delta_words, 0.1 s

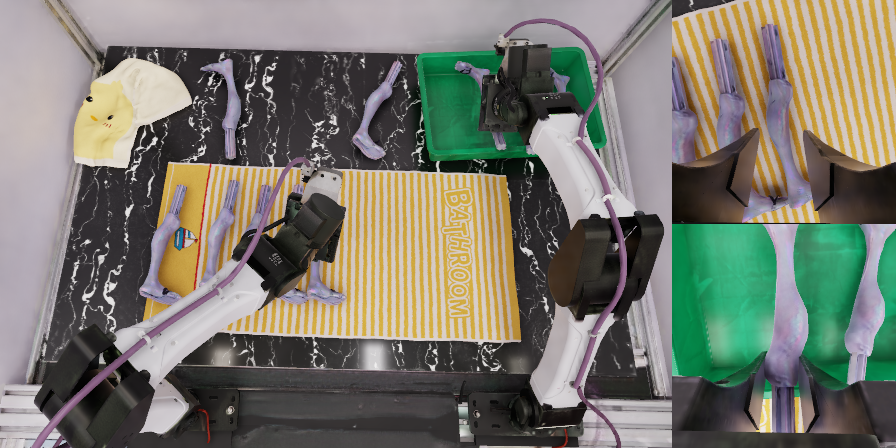R 315 818 483, 4 80 60, 100 -4 -1, 30. L -28 822 249, 21 75 62, 96 -3 -29, 46. Camera 911, 1 95 31, 100 -1 0

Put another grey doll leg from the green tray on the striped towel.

R down 3 away 1 tipaway 0 close 30 L tipaway 0
